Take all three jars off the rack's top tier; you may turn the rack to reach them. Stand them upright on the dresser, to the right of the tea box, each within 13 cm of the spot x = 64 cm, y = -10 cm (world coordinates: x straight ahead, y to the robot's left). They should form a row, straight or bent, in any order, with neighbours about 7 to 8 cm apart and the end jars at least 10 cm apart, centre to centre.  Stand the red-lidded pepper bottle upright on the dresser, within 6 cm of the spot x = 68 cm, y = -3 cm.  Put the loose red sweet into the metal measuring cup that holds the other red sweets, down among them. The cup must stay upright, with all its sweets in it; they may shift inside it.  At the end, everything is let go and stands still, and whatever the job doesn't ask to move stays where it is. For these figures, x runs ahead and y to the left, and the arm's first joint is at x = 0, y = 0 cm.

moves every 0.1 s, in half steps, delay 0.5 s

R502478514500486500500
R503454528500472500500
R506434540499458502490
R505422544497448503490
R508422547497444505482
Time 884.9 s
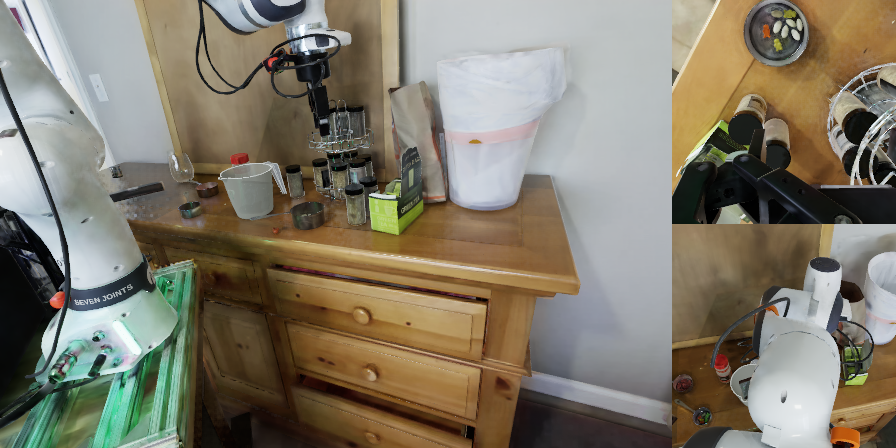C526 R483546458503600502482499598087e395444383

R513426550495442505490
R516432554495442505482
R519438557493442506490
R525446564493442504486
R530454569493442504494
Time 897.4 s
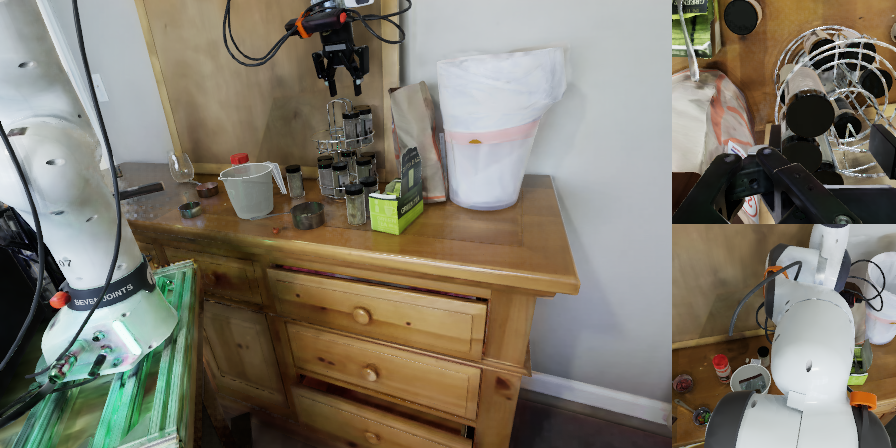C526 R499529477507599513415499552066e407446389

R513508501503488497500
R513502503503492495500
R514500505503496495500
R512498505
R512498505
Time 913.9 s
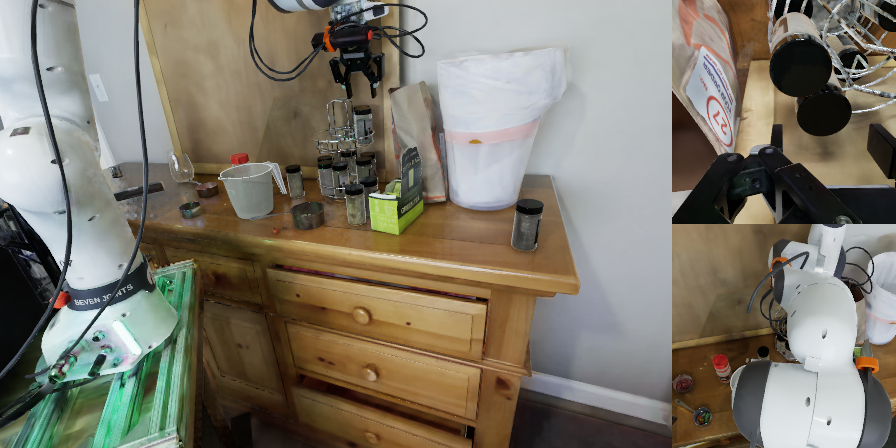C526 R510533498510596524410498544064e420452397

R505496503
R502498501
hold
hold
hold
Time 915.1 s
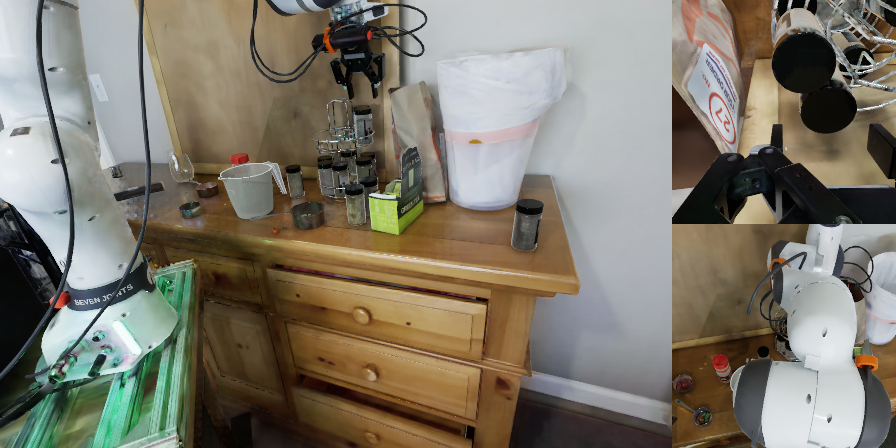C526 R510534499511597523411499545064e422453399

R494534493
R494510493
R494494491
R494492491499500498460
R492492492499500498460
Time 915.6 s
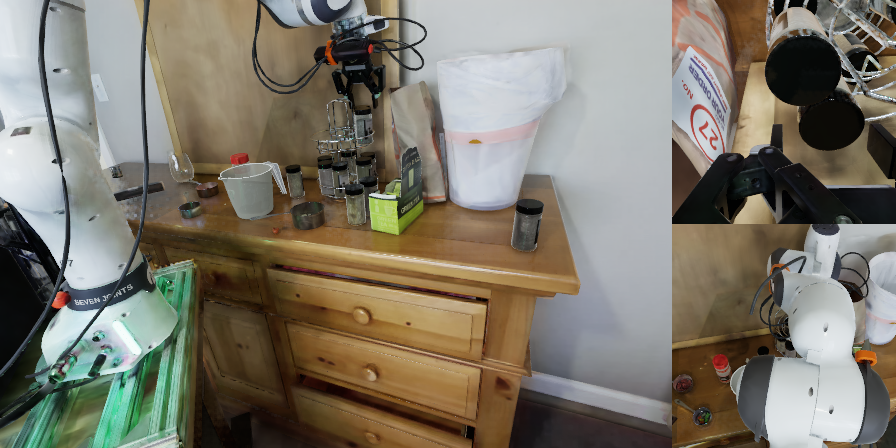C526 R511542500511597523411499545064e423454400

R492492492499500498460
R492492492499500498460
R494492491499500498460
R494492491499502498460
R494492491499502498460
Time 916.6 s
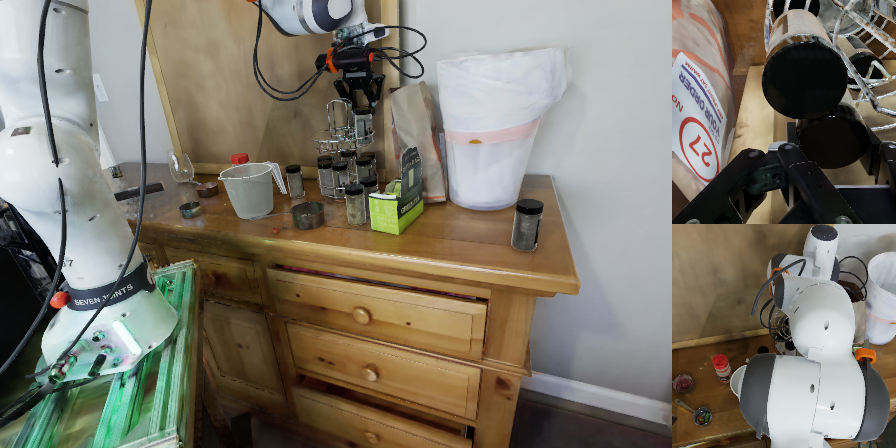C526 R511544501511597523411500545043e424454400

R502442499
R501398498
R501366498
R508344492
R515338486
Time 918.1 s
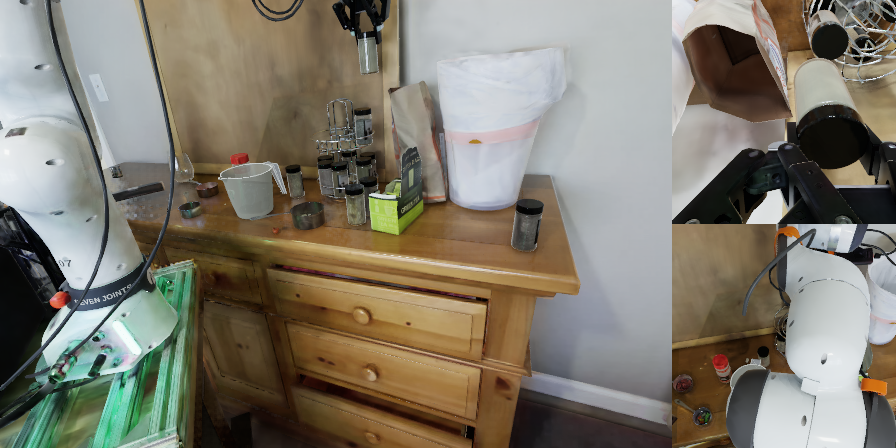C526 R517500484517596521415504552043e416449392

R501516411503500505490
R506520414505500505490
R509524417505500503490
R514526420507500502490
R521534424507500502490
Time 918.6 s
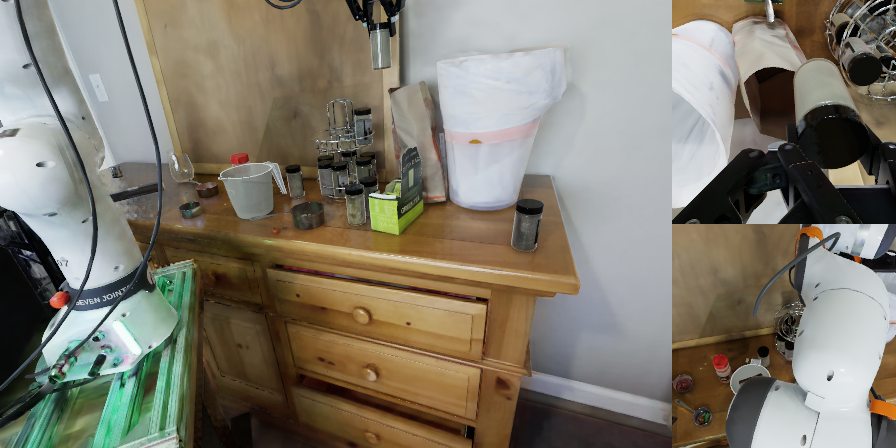C526 R522499467516597519417503556043e413447388

R527540429509502502490
R530542434509502502490
R537550443509500502490
R541556452506500500490
R547560459506500500490
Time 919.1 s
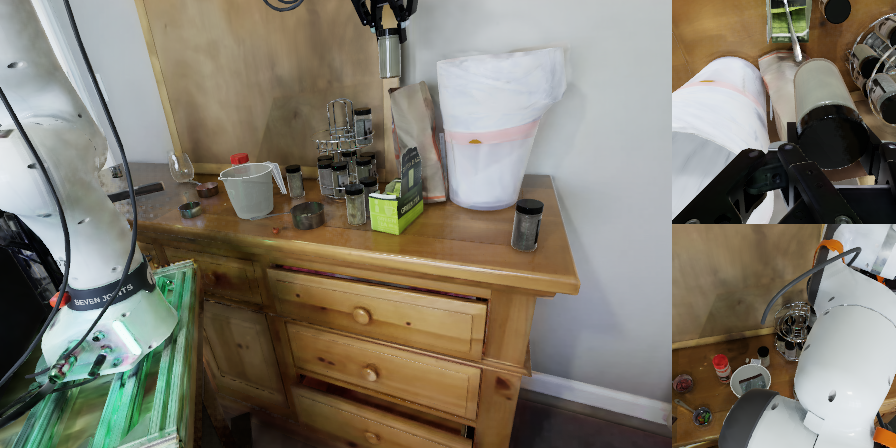C526 R526504448516597517421503561043e408445383

R550564462506502500490
R554568463506502500490
R556570461507502502490
R555570459507502502490
R557570456506502500490
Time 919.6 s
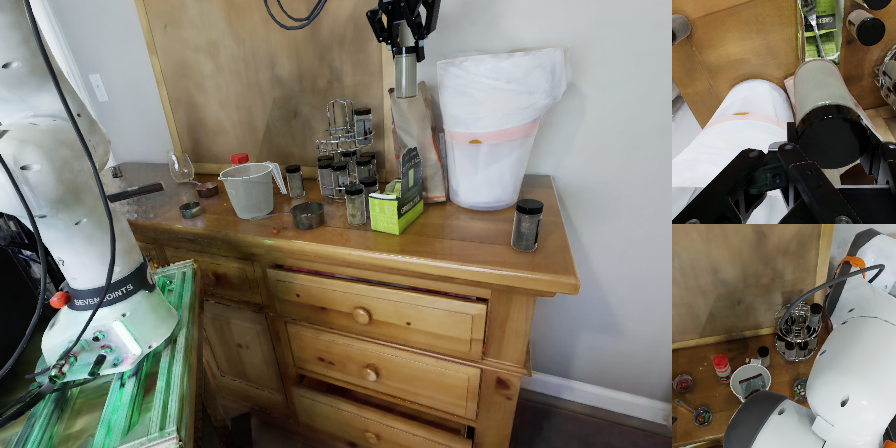C526 R531513435517597517424502565043e408445381

R557568456508502500490
R555570457508502500490
R552570455508502500490
R552570455506502500490
R550570456506500500490
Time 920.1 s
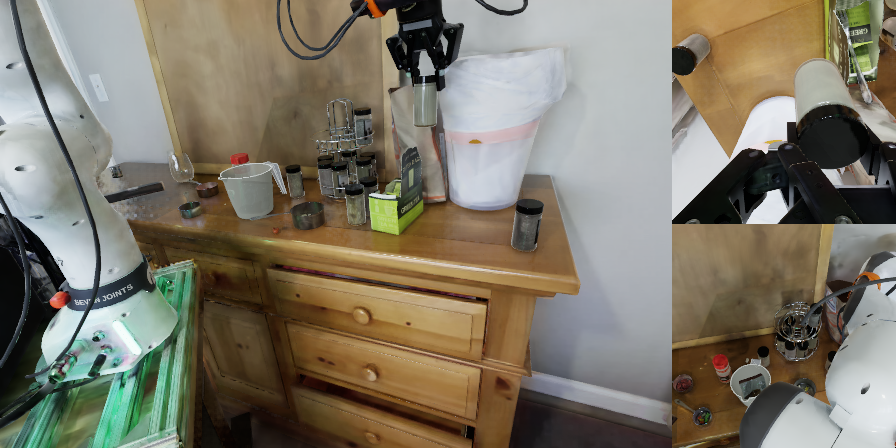C526 R539526425518597515428502569043e413446381

R551572458506500500490
R551574458506500500490
R551576458506500500490
R551580458506498500490
R549580458506498500490
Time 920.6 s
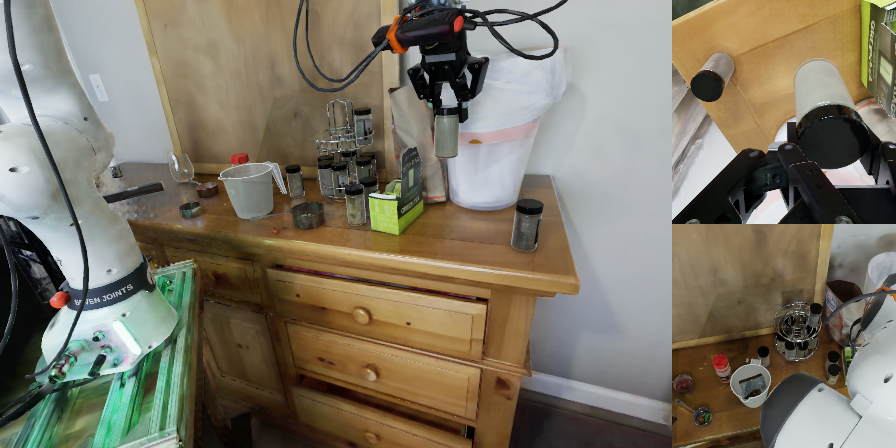C526 R546539415519597515431502573043e420449380

R548584461506498500490
R547586465506496498490
R544582472506496498490
R537564482506496498490
R530558490506496498490
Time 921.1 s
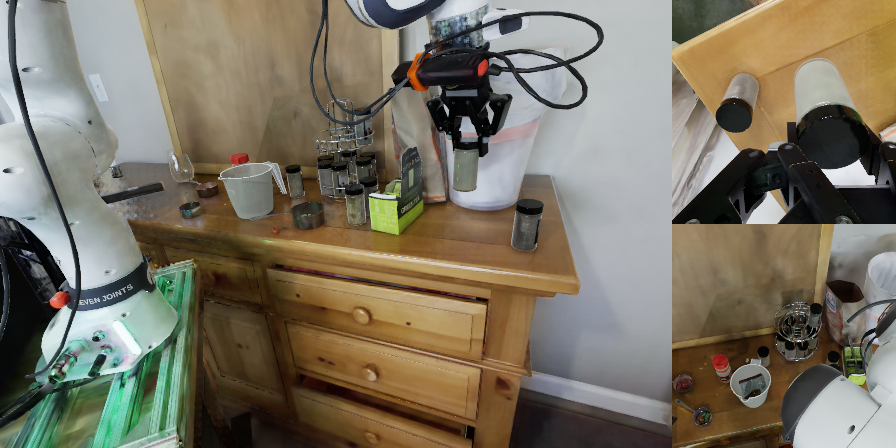C526 R552552405519597514434502575043e427452380

R526550497506496498490
R523546502506494498490
R521542503506494498490
R519538501506496498490
R519532501506496498490
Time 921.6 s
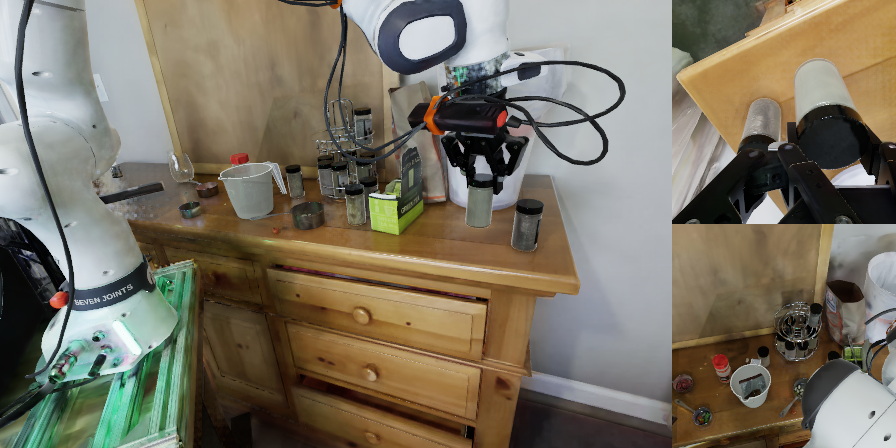C526 R556567398519597514434502575043e435456380

R517530502506496498490
R517528502506496500490
R515528502506496500490
R517526502506496498490
R518520504506496498490
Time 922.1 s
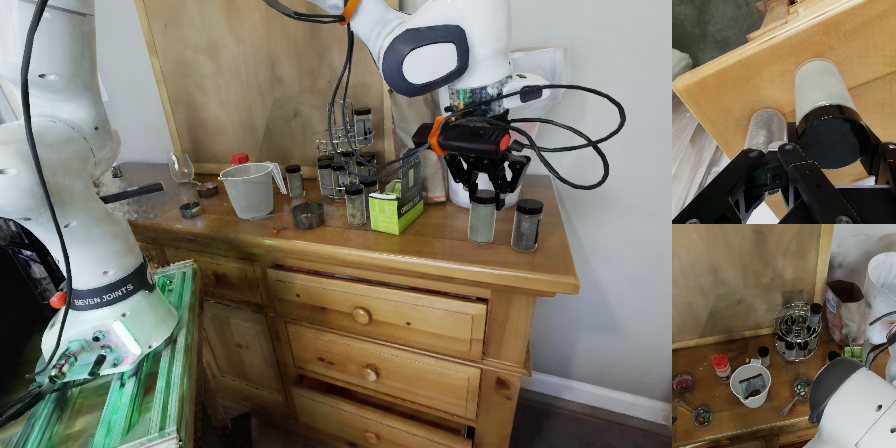C526 R557573398519597514434502575043e438458380

R516516504506494498490
R516512506506494498490
R516510506506496498490
R516508506506496498490
R516508506506496498490
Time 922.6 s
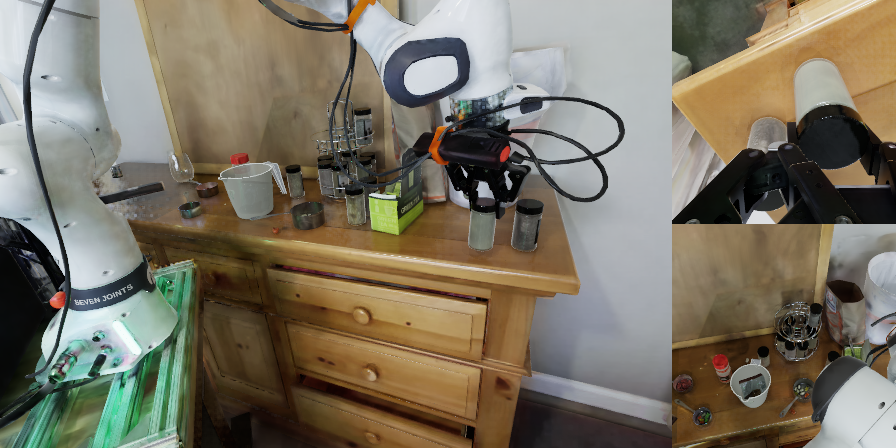C526 R557576397519597514434502575043e440459380

R516508504506496498490
R513506503
R513502501
R509500502
R505498503
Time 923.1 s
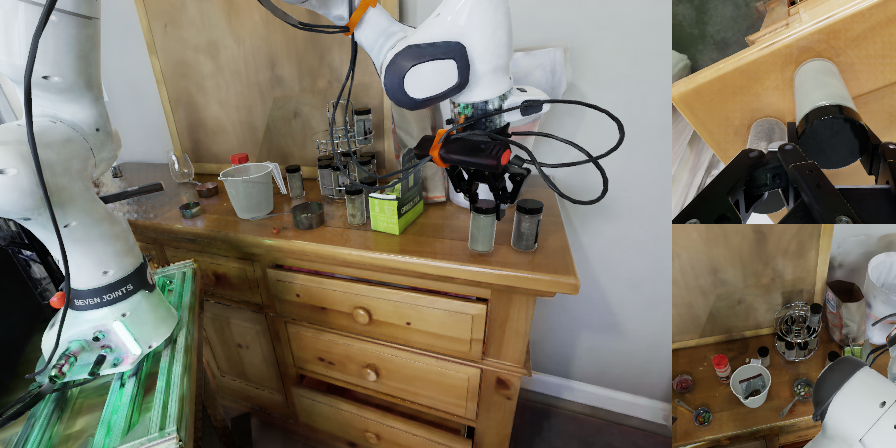C526 R557577398519597515434501575043e441460380

hold
hold
R496500499
R496500499
R496500499
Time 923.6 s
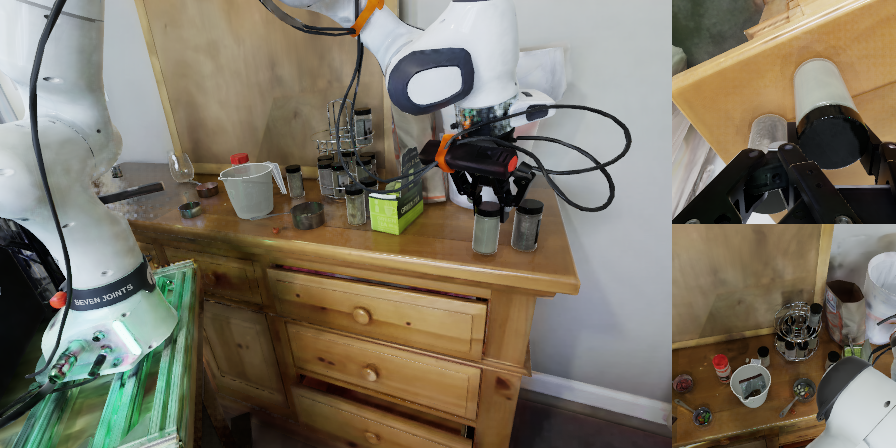C526 R559578398520597517433500574043e442461379

R496500499
R496500499
R496500499
R496500499
R498500501
R502502499
R502506499
R502512499
R502510499
R502508499
R504504501500500500520
R504502501500500500520
R506500500500500500520
R506500500500500500513
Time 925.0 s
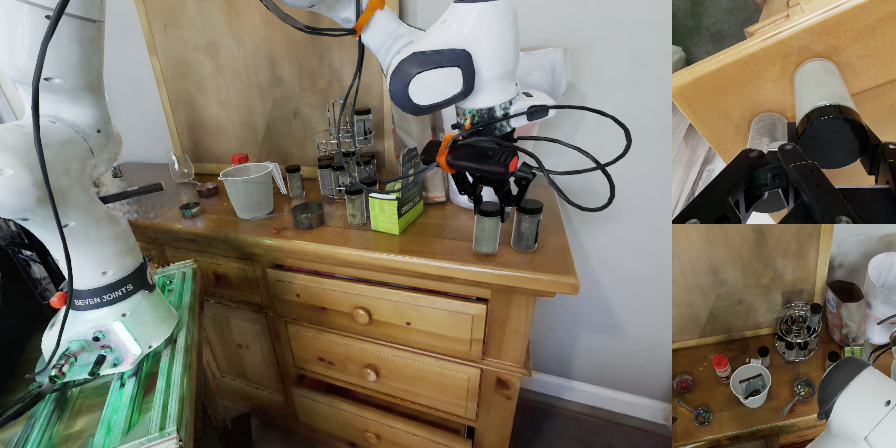C526 R559578398519597517433500574043e442461380

R504502501
R504502499
R502504499
hold
hold
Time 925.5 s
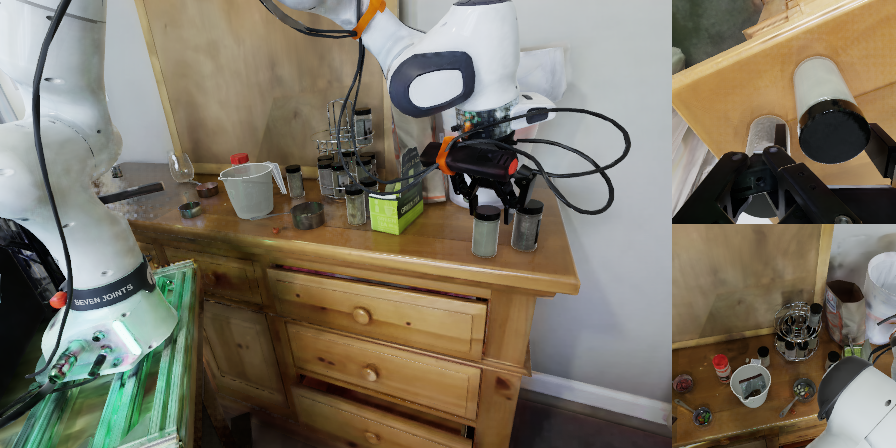C526 R559578398519597517433500574063e443461380

hold
hold
hold
R498470501
R498442501
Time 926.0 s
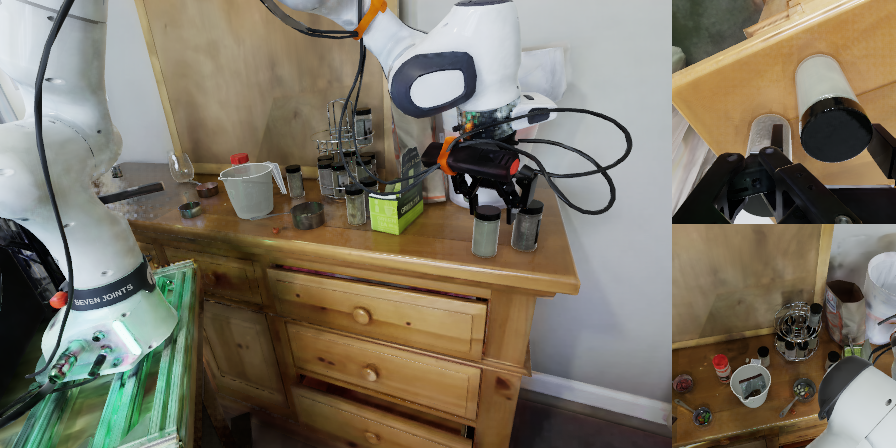C526 R560579398519597517433500574063e443462380

R481410513500506500500
R460386527498512501500
R434378546497524503500
R414380560495532503500
R399394566493536504500
R390406562493540504500
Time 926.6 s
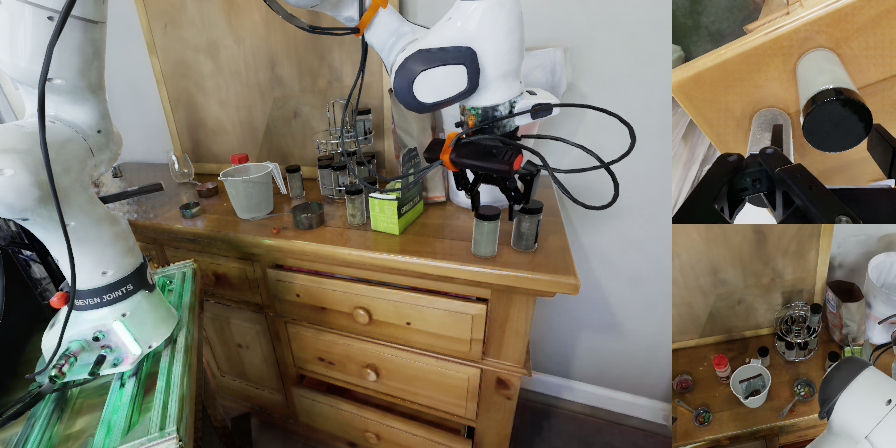C526 R561572399519596518433499574063e440459380

R388420560492540502500
R388426560492542502500
R394440555492538502500
R402450552494536502500
R412460544494532502500
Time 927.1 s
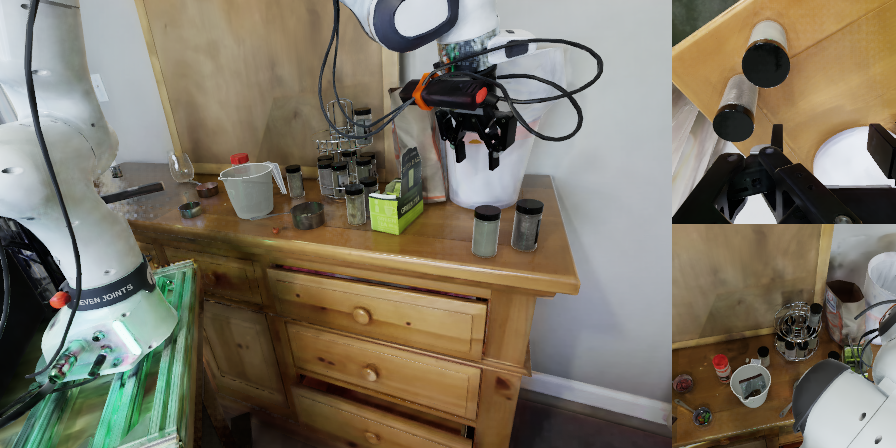C526 R551551413520597515448498585063e427452381

R417464540494530502500
R420464542494530500500
R423464539494530500500
R422462541494530500500
R422460543494530500500
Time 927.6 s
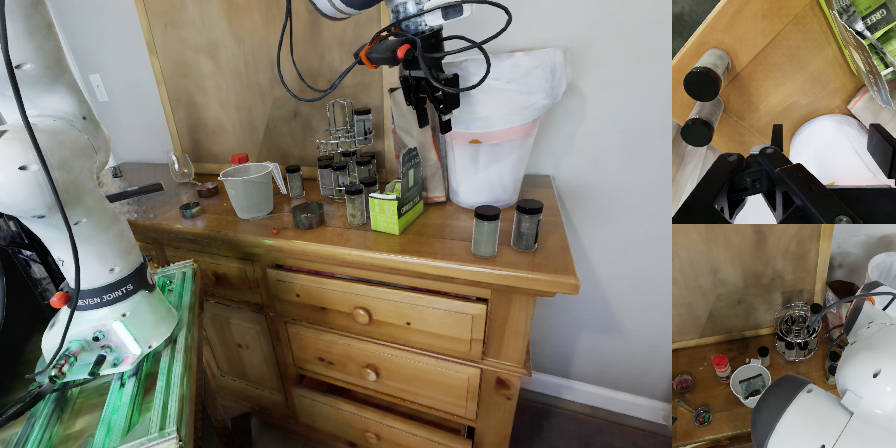C526 R537540426520597510465498594063e415447382

R428460540494528500500
R431460543494530500500
R434460546493530498500
R440460547493530498500
R446464555493530498500
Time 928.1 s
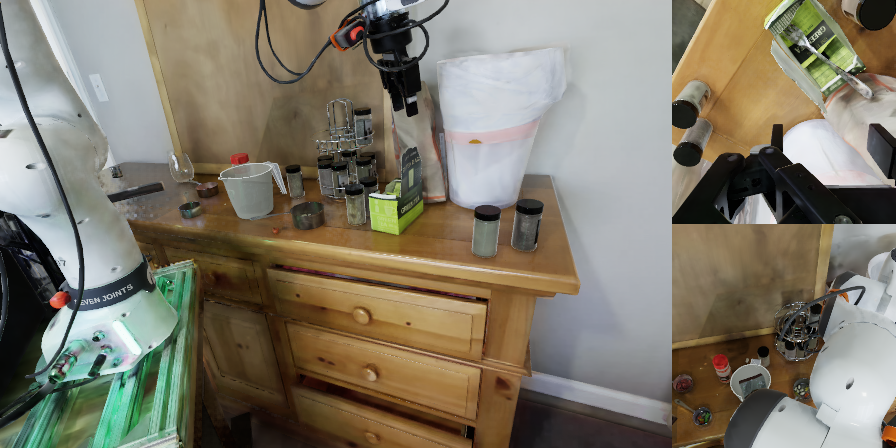C526 R525533437519598506481497598063e407445382

R454468562493530498500
R460474562493528498500
R473486571494530500500
R485498578496530499500
R496508580496530499500
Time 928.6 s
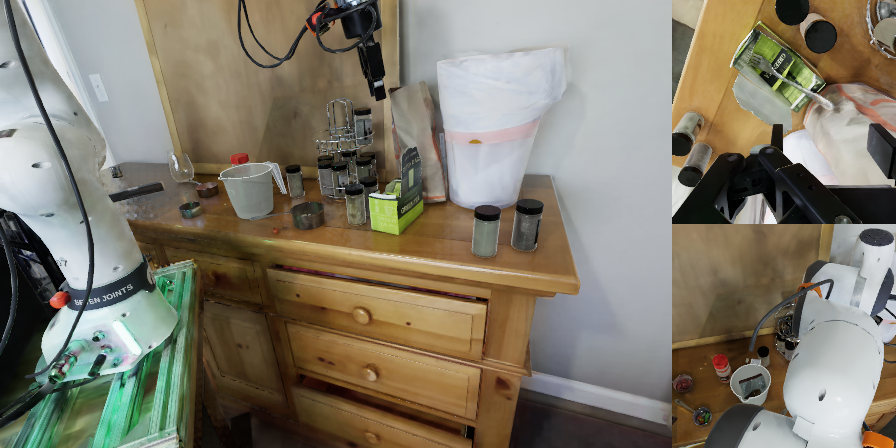C526 R512525450518598502499498600063e402444383

R507520583494530500500
R515528583494530500500
R519530580494528500500
R518524559496522499500
R519524549495518497500
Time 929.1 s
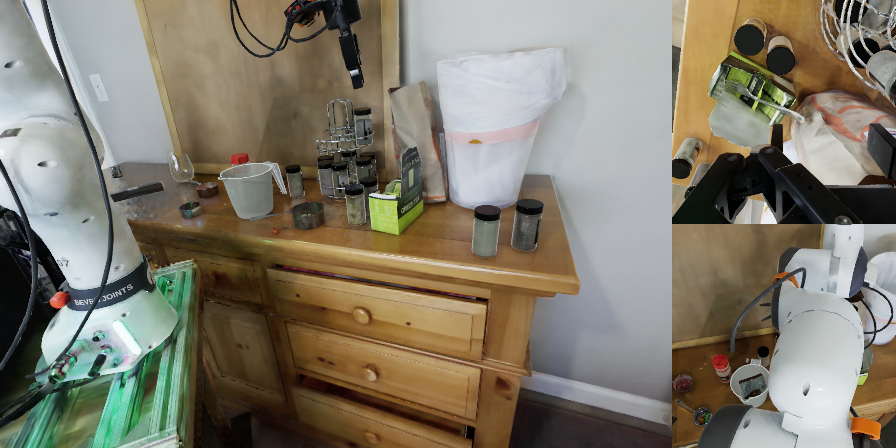C526 R506523464517599500515498599063e405446387

R516520539495514497500
R515518533495512495500
R510518530495510495500
R509516527495510495500
R508512523495510495500
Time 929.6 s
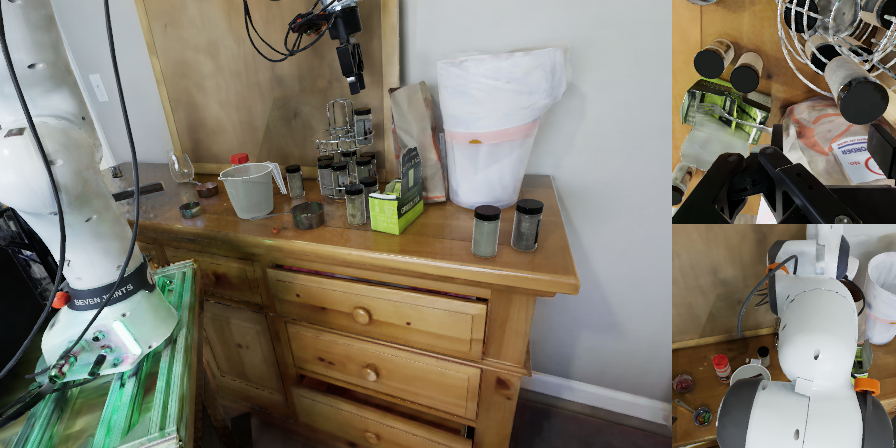C526 R507528476515599497527498596063e414448393

R508510521495508495500
R507510519495508495500
R505510519495508495500
R505510517495506495500
R503506512495506495500
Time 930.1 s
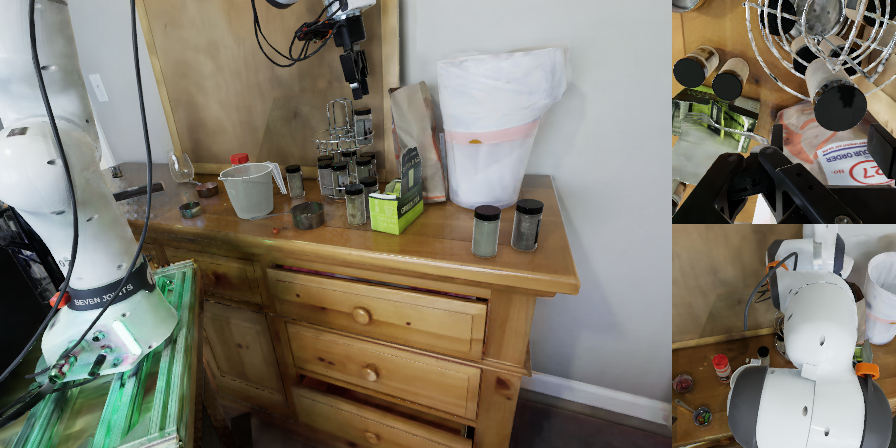C526 R509531481514599497532499595063e418451396

R502502508495504495500
R501500504495504495500
R501498502495504495500
R501498502495504495500
R499500504495502497500
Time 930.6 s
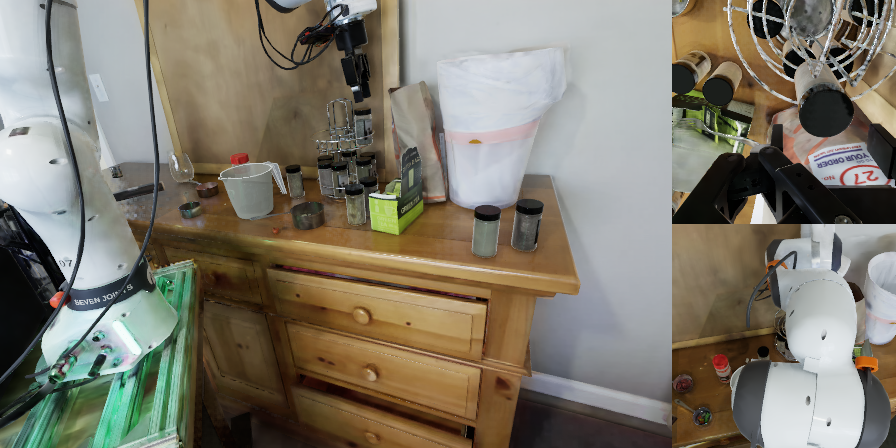C526 R510533484514599496534499594063e421452398

hold
hold
hold
hold
hold
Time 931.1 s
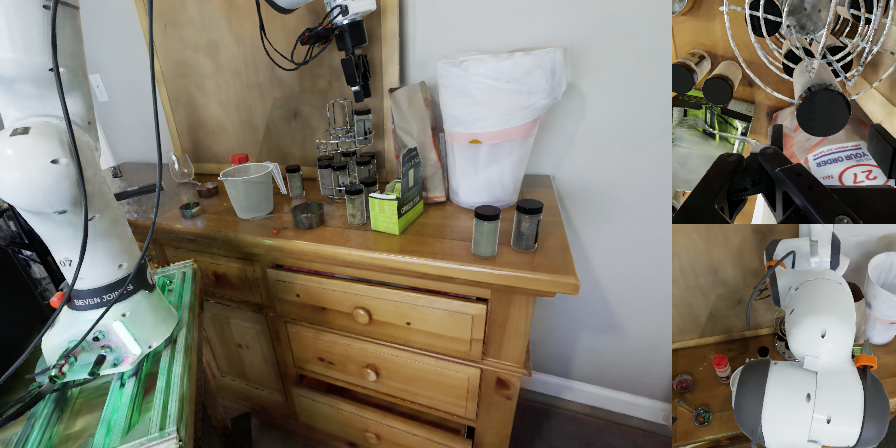C526 R510533484515599494535500594063e421453399

hold
hold
R499520498
R498542499499500498500
R498564499
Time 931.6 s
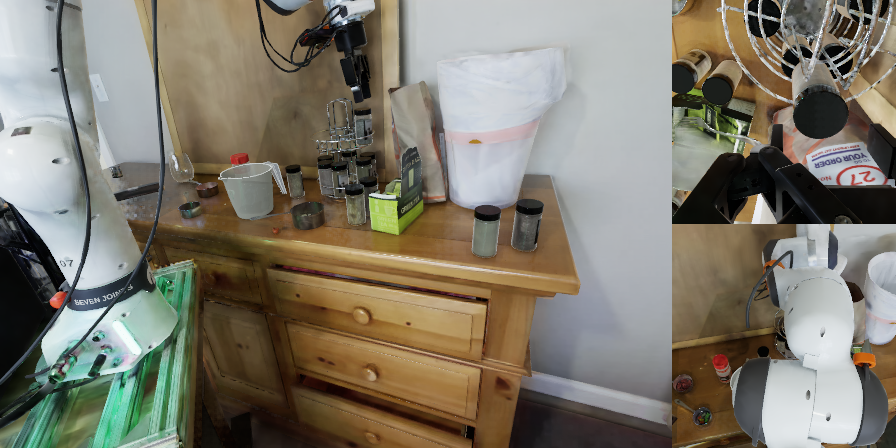C526 R510533485515599493535501594063e422453400

R498580501
R498562501
R498538501
R498512501
R500494500505500497500
R500494500505500495460
R500494500505500497460
R500494500505500497460
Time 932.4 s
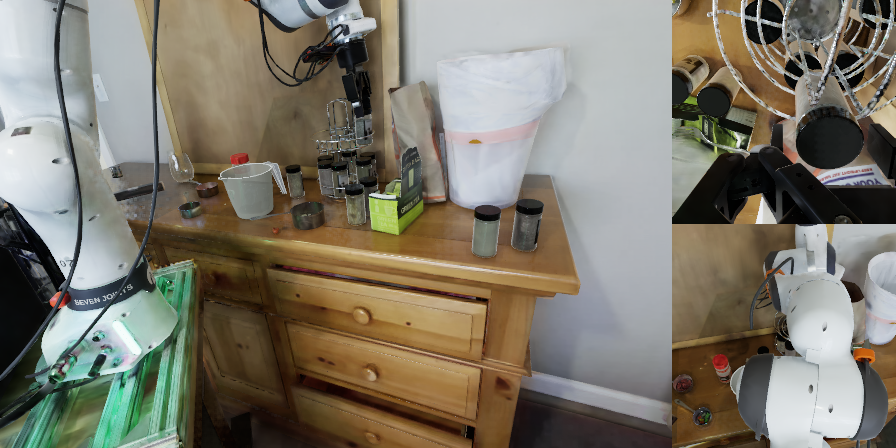C526 R510544484514599491536503593063e424454401

R498494499505500497460
R498494499505500497460
R498494499505500497460
R497496497503500497460
R497498495
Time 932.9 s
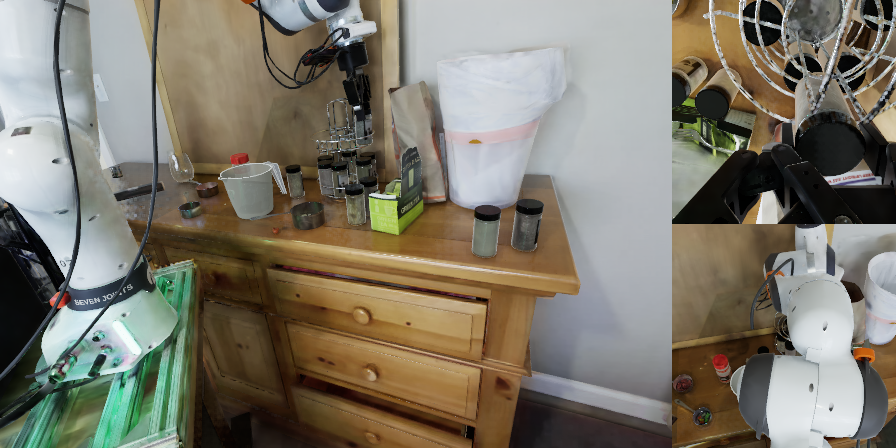C526 R510544485515599491536503593044e424455401

R496500493
R497500495
hold
R498470501
R499440502
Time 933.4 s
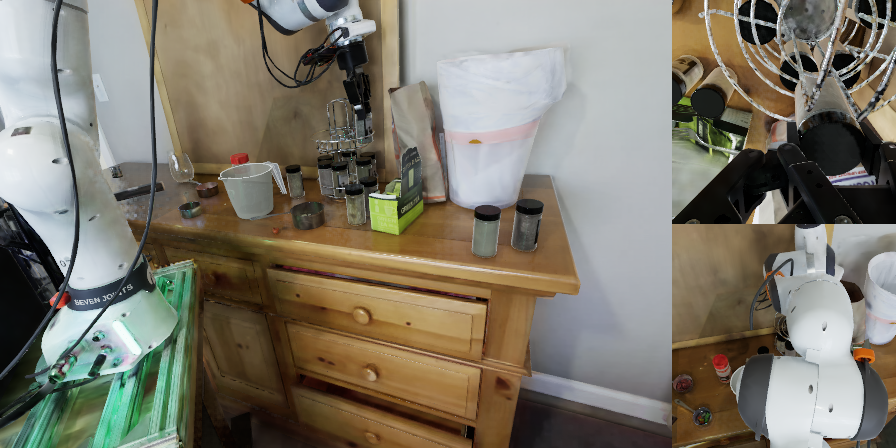C526 R510543485516598493535501594044e423454400

R490408486
R484386469
R476398446499496504490
R469418430497492505490
R466440418498490507490
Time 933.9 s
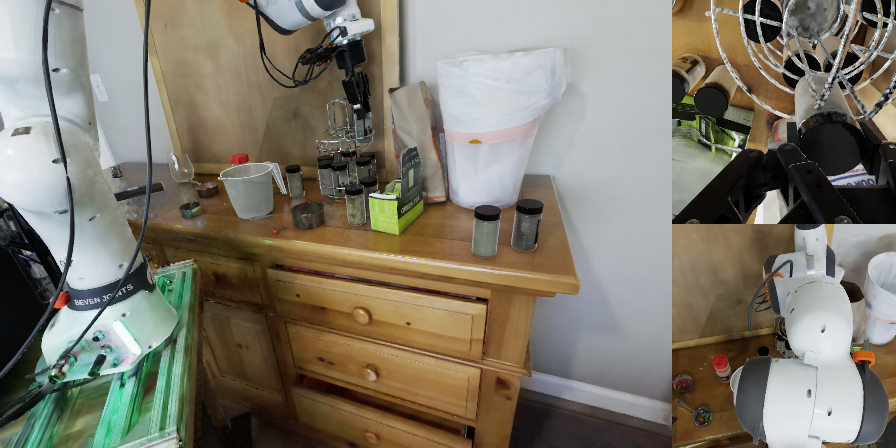C526 R510541484517598494536500593044e421453399

R467460407496488507490
R472470402496486507490
R476474401497486505490
R493486403497486505490
R509496407497486505490
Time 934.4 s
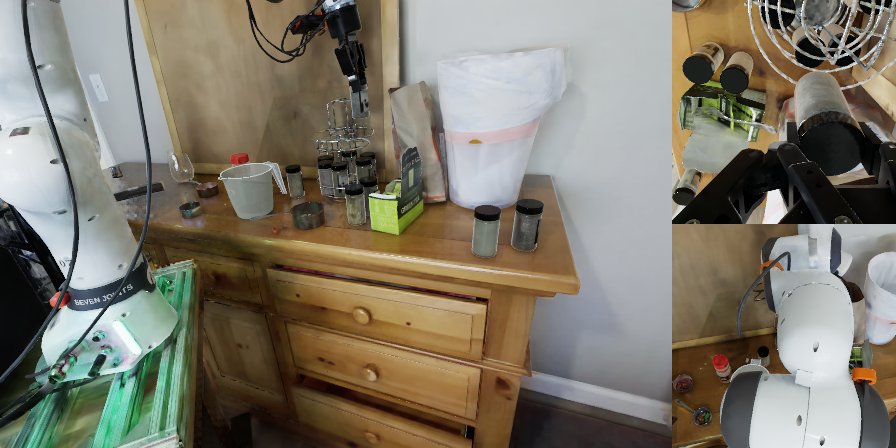C526 R507523476519598495536498593044e413448393

R525506413499484504490
R539510421501484504490
R551512427501484504490
R556512431501484504490
R559510435501482502490
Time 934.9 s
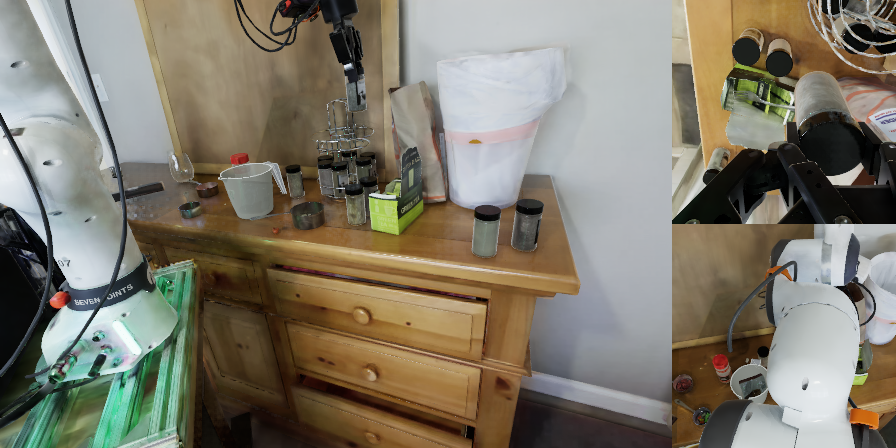C526 R506518458518598494532500595044e404445385

R560506437501482502490
R560506439501482504490
R560508439501484504490
R564512438503484503490
R566514437501484504490
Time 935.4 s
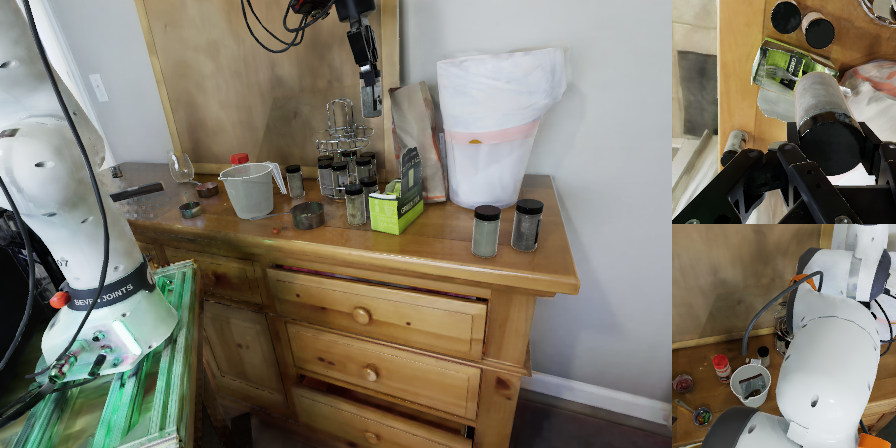C526 R515520441518598494526501596044e402444382

R566522437501482504490
R565528440501482502490
R565530442501482502490
R561546447501484502490
R555558450501484504490
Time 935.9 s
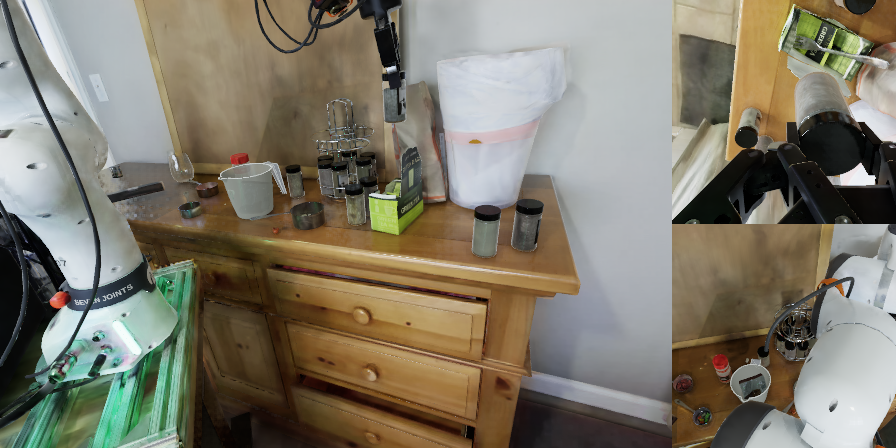C526 R525521425518598496520501598044e404444380

R550570456501484504490
R542582464501482504490
R537590474501482502490
R532594479501482502490
R526596487501484502490
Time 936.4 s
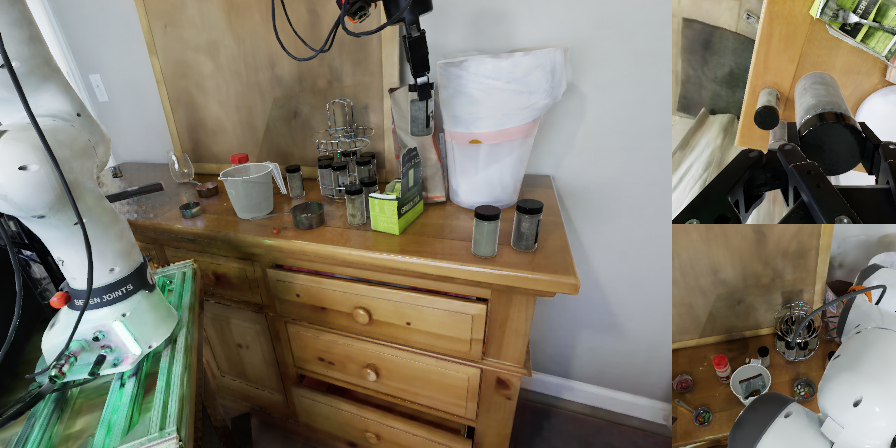C526 R534528411518598497514501599044e409445379

R522598490501484502490
R521598492501484502490
R520600497501484502490
R518600499501486502490
R517596502501488502490
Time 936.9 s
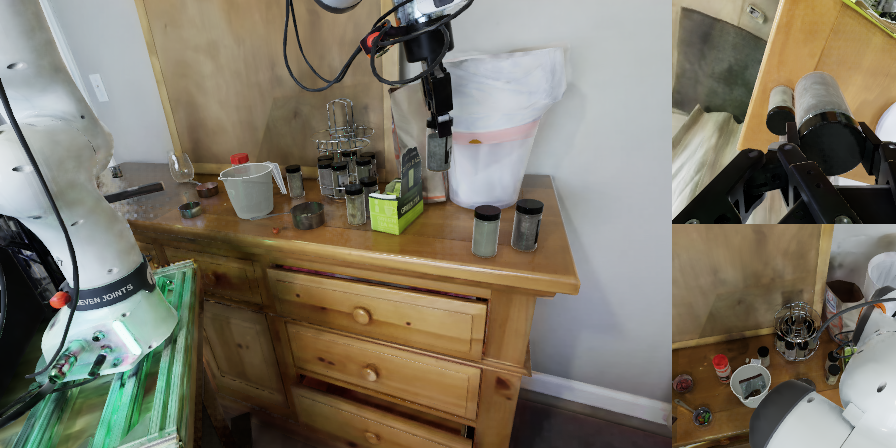C526 R539543405518598498508501600044e415447380

R515572502501488502490
R516562504501490502490
R516552504501492502490
R516548504501492502490
R514544505501492502490
